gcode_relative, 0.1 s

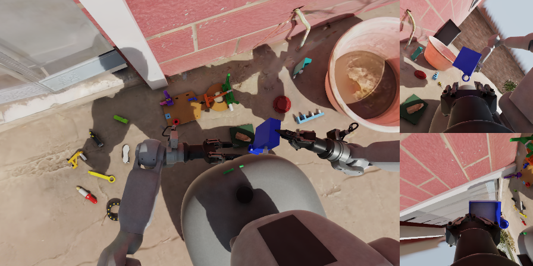R 280 -147 376, 57 79 21, -19 38 -91, 3. L 258 -18 297, -28 -95 -13, -67 10 73, 49. Camera 312 99 1142, 5 -2 -100, -32 -95 0

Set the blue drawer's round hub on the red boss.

T1 G91 G1 X-0.9 Y2.2 Z1.1 A0.6 B-0.3 C-0.3 S0.0
T2 G91 G1 X-1.9 Y-0.4 Z0.5 A-0.3 B0.4 C0.0 S49.4
